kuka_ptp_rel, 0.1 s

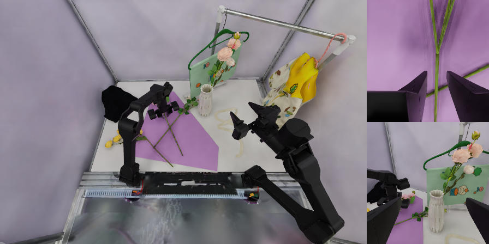R joints 29 32 56 -31 -1 0, 204 -191 391, 86 49 -11, 50 -87 -1, 86. L joints -21 124 99 -66 0 -45, 382 161 56, -2 1 -100, 41 -91 -2, 24. Camera -110 13 855, 49 3 -87, 1 -100 -3

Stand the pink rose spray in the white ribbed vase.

L: PTP_REL {A1 -0.13, A2 -0.13, A3 -0.56, A4 0.46, A5 0.00, A6 -0.13}
L: GRIP(23.9)
